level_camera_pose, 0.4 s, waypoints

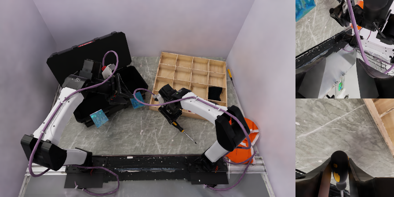R 141 890 400, -12 99 12, 73 1 68, 27. L -81 676 410, 79 57 20, 58 -81 4, 53. Camera 956, 1 86 52, 100 -1 0
R535722350488599512573501568027 L480669352579557520558419504053

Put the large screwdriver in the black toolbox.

R537710348489599511573500568000 L480669352579558520558419504054
